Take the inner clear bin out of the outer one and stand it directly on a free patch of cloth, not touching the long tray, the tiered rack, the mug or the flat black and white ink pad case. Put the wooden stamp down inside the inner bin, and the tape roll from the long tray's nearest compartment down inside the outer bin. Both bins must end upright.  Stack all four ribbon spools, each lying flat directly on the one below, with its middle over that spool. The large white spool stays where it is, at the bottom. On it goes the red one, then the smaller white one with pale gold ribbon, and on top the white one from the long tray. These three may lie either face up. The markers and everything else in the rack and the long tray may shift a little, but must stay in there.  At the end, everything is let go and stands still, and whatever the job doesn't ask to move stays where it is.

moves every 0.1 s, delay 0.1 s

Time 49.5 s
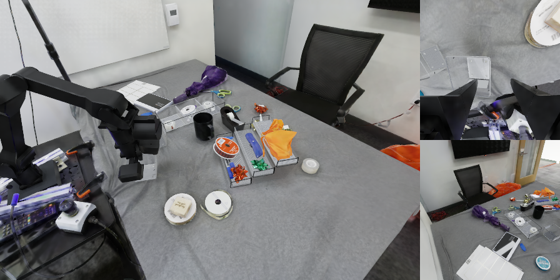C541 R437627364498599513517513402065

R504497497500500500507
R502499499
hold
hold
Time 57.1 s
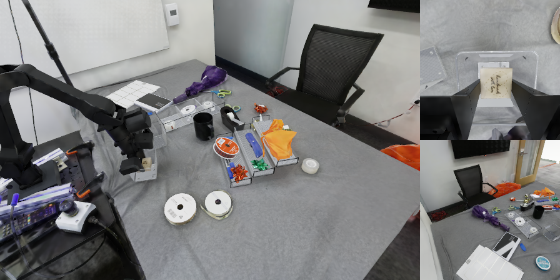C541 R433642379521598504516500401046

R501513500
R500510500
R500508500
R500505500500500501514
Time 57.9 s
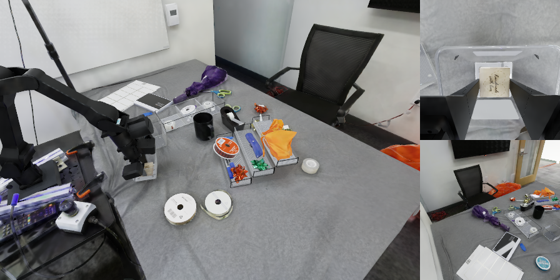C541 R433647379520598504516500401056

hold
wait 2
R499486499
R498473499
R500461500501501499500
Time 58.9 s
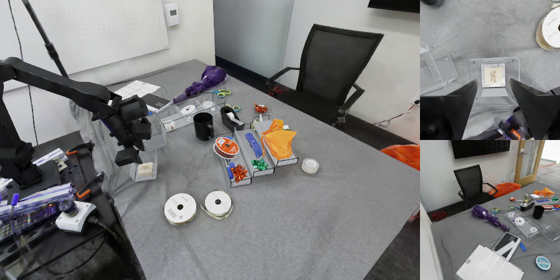C541 R437629380524597508507507400063

R525481507513513494505
R525480508512513494509
R525481507512513495506
R515488505508507497500
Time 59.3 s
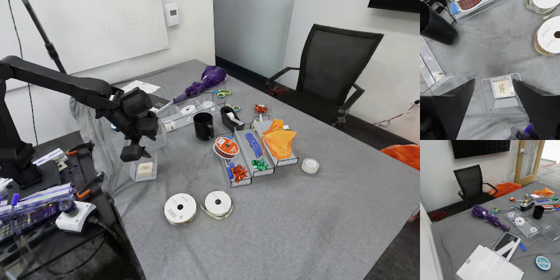C541 R447621383534592518489523403073

R505496502503502499500
hold
hold
hold
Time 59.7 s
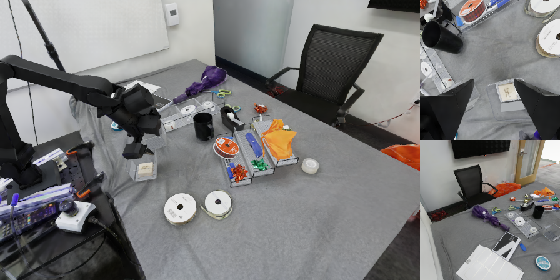C541 R448620384535591521488526404073

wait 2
R502501500500501500500
R508502501502504498500
R516505503504508497500
R524507504506512495500
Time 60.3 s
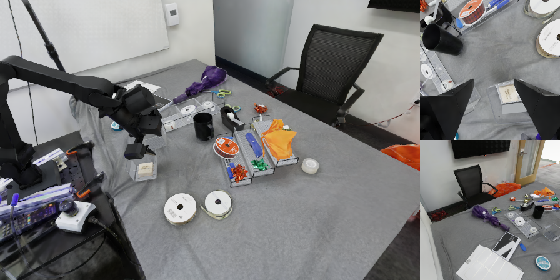C541 R451621384538590521484529406073

R530508506508515493500
R535508508510517492500
R538509509512519492500
R540509509514520491500
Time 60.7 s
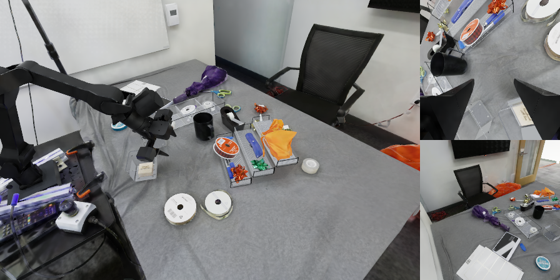C541 R465625387551583521466542416073

R540508510516520490500
R539507510518520490500
R537507510520519490500
R534506510521518490500
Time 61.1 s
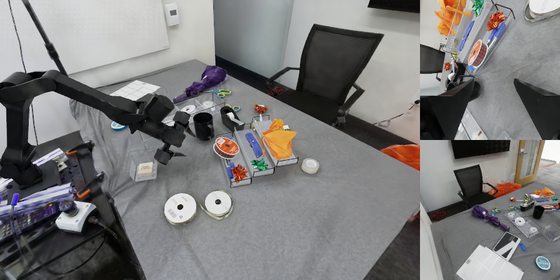C541 R480629391568570521452564440073

R530505510521517490500
R526504510520515491500
R522502509519512492500
R517502507517509493500
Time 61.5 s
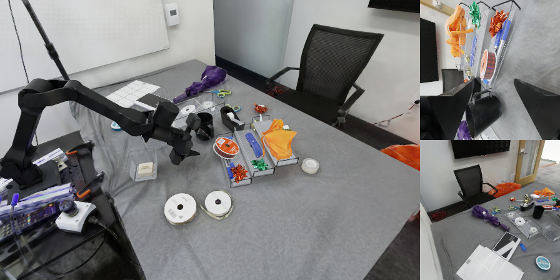C541 R491631395580555522451582471073

R513502505515508494500
R509501504511506496500
R505501503506503498500
R502499501
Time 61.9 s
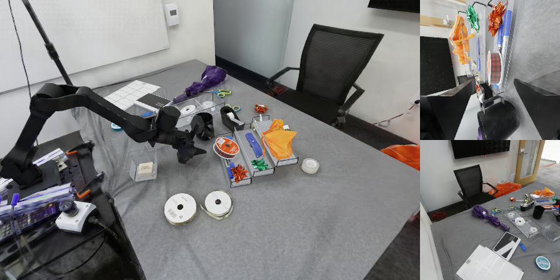C541 R495632397585547523454588488073

hold
hold
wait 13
R505503501501501500500
R509503504501502499500
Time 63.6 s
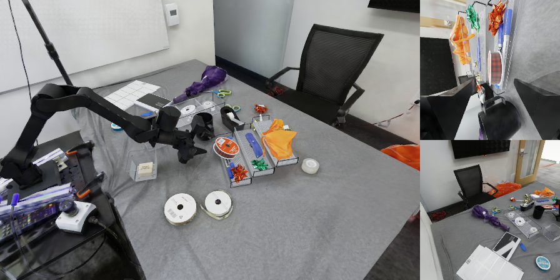C541 R496632397586547523455588488073

R511504504500503500495
R511505504500503500495
R511505503
R510505502
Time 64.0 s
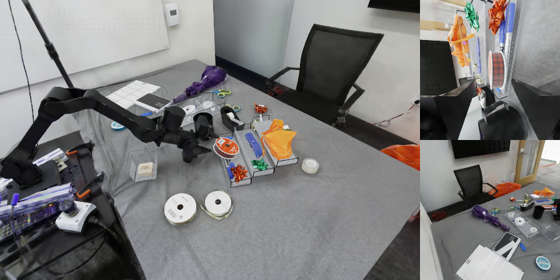C541 R500635398586546520455589490068

R509505502
R508505502
R505503501500501500460
R502501501500500500460
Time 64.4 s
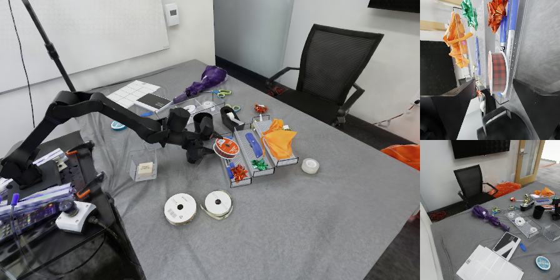C541 R503636399586546519455589490053

R500500500500500500460
R500500500500500500479
R500501500500500500488
R500501500500500500489
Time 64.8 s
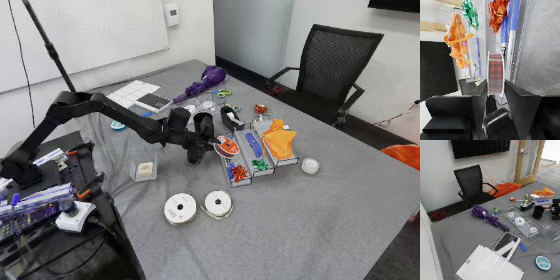C541 R504636399587546519455589490021

R499501500500500501490
R500500500500500500490
R496487499
R491474498
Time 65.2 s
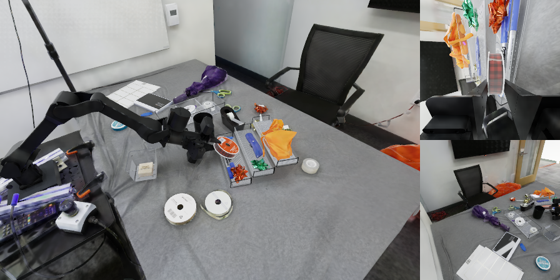C541 R503635399586546519455589490021

R484465485
R480463472
R477467463
R476468462
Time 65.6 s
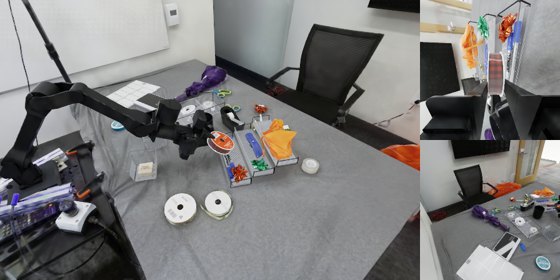C541 R496621389587546519455589491021

R479472466
R482475471499500500490
R490486484
R496494495
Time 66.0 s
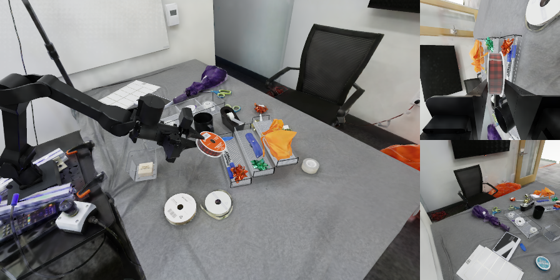C541 R489612378587546519455589490021

hold
hold
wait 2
R500498501
hold
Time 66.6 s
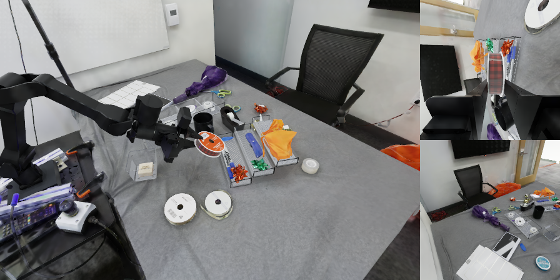C541 R489612378587546519455589490021

hold
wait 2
R499503494500502500490
R494511478500506500490
R486522459501511500490
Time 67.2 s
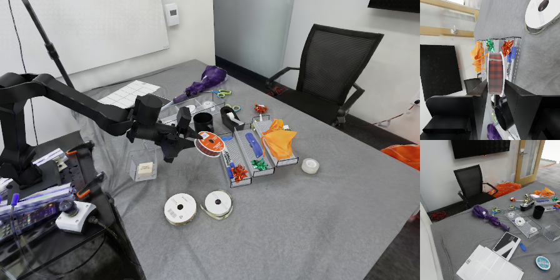C541 R488613376587546517455589491021

R477529444501516499490
R469532438500518498490
R462530439500518498490
R460526446500517498490
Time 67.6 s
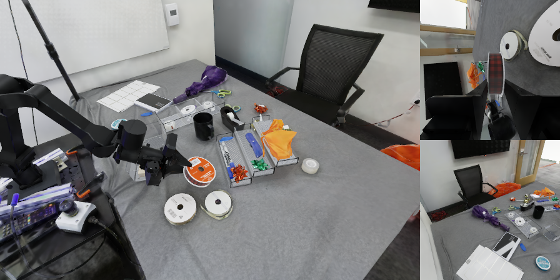C541 R476625352590544496456590502021

R464519459500514499490
R476511475500508499490
R490504490500503499490
R497501498
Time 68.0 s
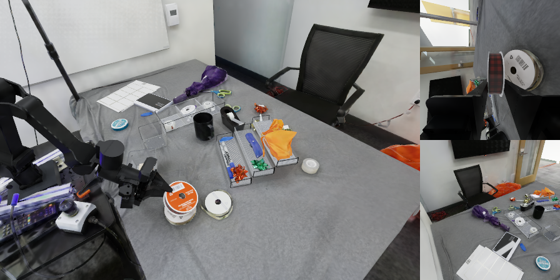C541 R466629340589542484459591508021

hold
hold
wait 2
R500504500
R500509501
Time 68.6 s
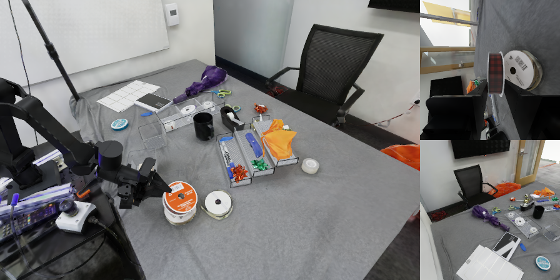C541 R466629341589542484459591508021

R499510501
R500509500
R500508499
R500506499
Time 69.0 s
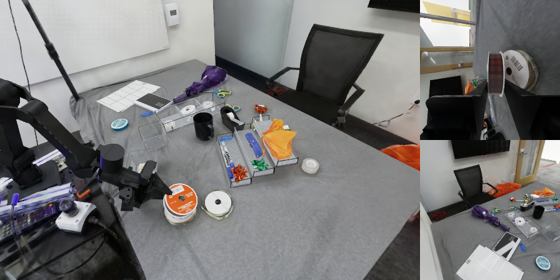C541 R466633341589542484458591508021

R500503500500500500524
R500501500500501500524
R500501500500500500517
hold
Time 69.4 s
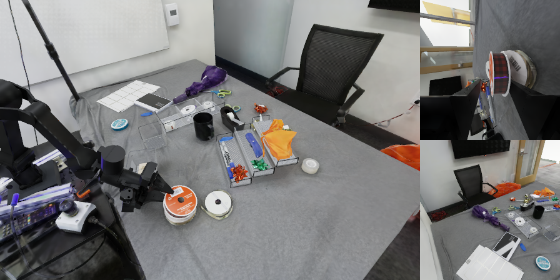C541 R466634341589542484459591508045

hold
hold
hold
R500501500501500504515
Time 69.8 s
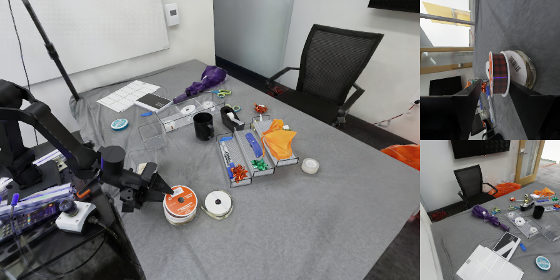C541 R466634341589542484459591508045

R500502500502500508515
R500502500502500511523
R500502500501500511515
R495502501502500511517
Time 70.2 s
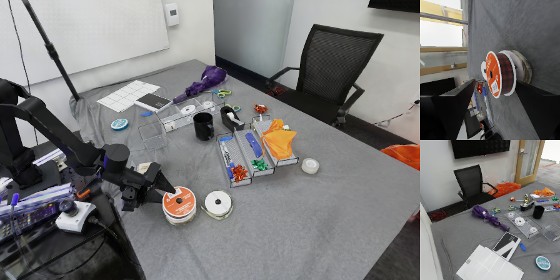C541 R466635341583554485447584510079

R490503501502500511507
R490491502498497510505
R492478502494493507500
R500474501490488504500
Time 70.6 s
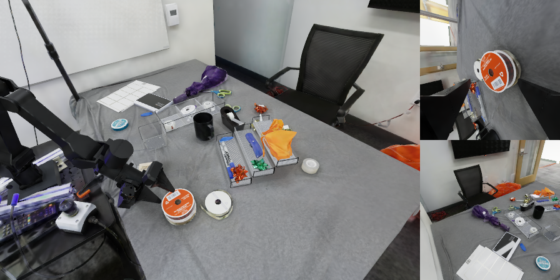C541 R462632342576564487436577506086

R506478501488486504500
R509479501487485503500
R508479501486485503500
R508479500487485503500
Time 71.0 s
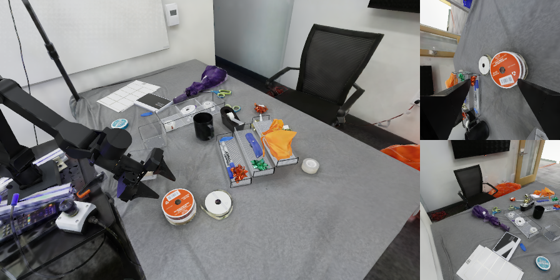C541 R465623342575566492434572480086

R509479500487485503500
R506488500492490502500
R502496500497496500500
hold
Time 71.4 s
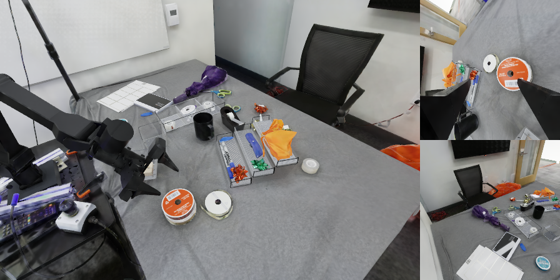C541 R467618342574567495436567462086

hold
hold
hold
R501500500499500501500
R504501499497497501500
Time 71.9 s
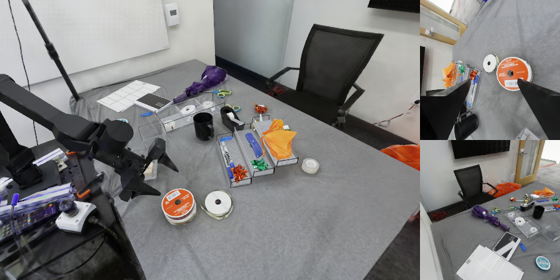C541 R467618342574567495436567463086

R509503499493494502500
R513505500490490503500
R517506500488488504500
R519508500486486504500
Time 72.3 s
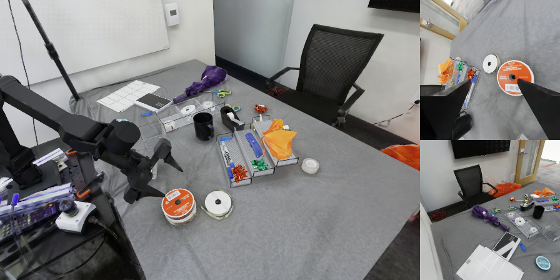C541 R471620342572569496440560448086

R521510500484483505500
R522513500482481505500
R522514500482480505500
R522516501482480505500
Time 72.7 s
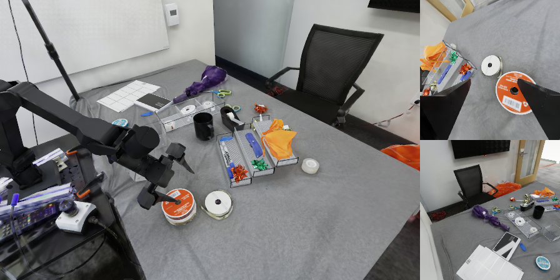C541 R480625342568573498453542422086

R521516501482479505500
R520517502482479505500
R519517501483480505500
R516517502485481504500
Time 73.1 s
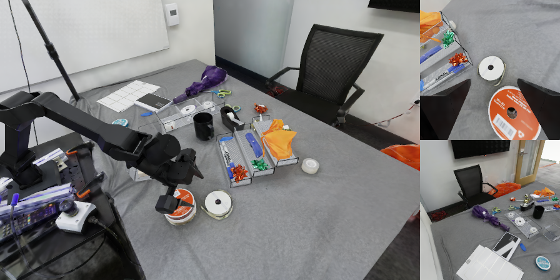C541 R488632342563577500478519404086

R514516502486482504500
R511514501488484503500
R509512502491487502500
R506510501493490502500
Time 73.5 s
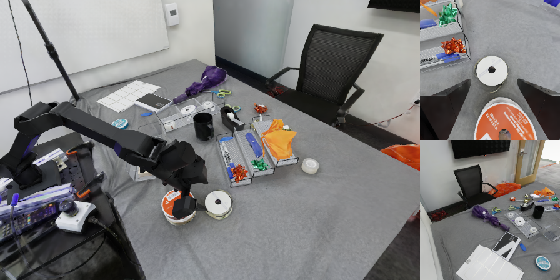C541 R492638342560580502500503400086

R503506501496494501500
R501502501
hold
hold
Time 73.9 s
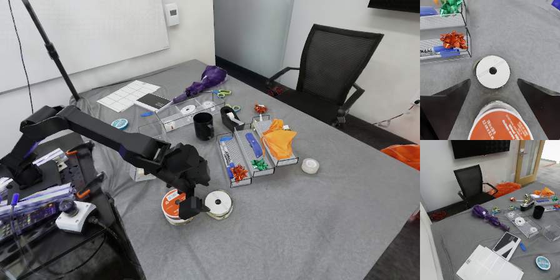C541 R493639343560580503505499400086

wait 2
R502506500500500501500
R504511500
R504514500500500502500
R504515500
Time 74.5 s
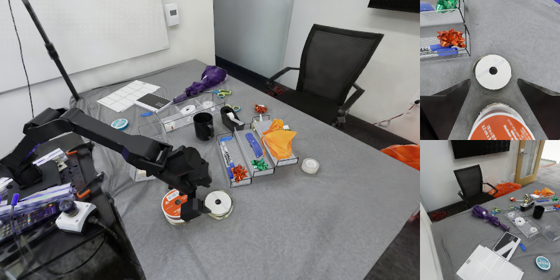C541 R494643343558581503505500400086

R506512500
R506512500
R508508500
R510505500
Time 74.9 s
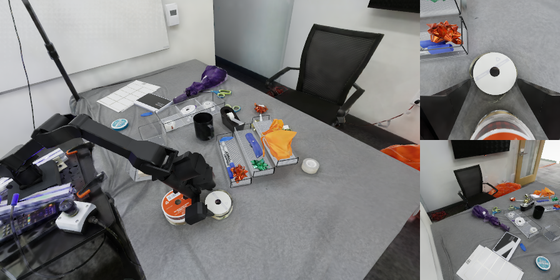C541 R497648343558582503506500400086

R511504500
R512503501
R507502500500501500480
R502500500500501500480
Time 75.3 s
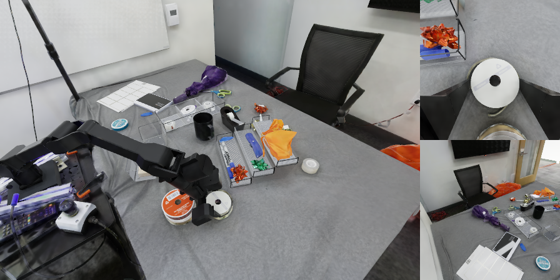C541 R501649343558582503505500400080

R500501500500500500487
R500501500499500501489
R499501499499500501489
R499501499500500500489
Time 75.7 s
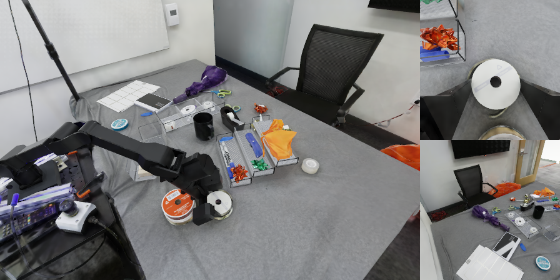C541 R501649343557582502505500400078

R497491499
R495481500500501500490
R491472499500506500490
R488468498500511500490
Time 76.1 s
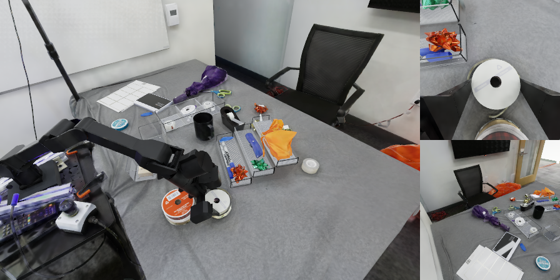C541 R499643343558582501502500400078

R486471498500512501490
R486474498501511501490
R492485499500507501490
R498495500
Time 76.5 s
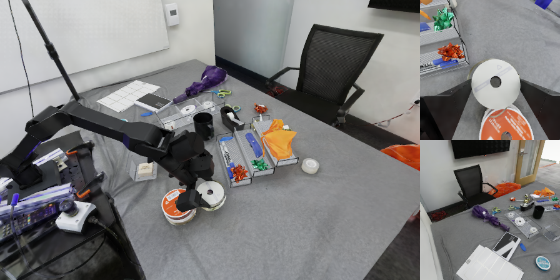C541 R495632342557582493487500401078

hold
hold
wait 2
R498499499
R492499498
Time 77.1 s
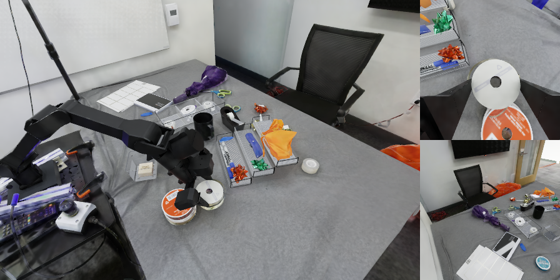C541 R494632343556582492487499401078

R484499497500501500490
R475500495500502500490
R469499495500502499490
R465501495500502499490
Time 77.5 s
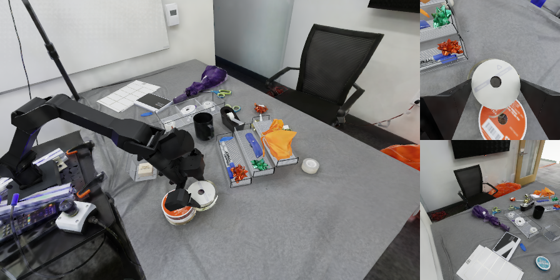C541 R485632341556582491486499401078

R464502496500502500490
R465502497500502500490
R471503498
R482502499500501500490
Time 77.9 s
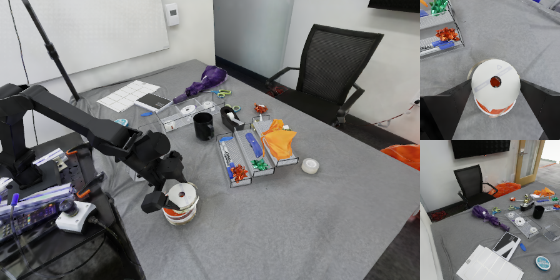C541 R472632340557582490483499401078

R493501500
hold
hold
hold
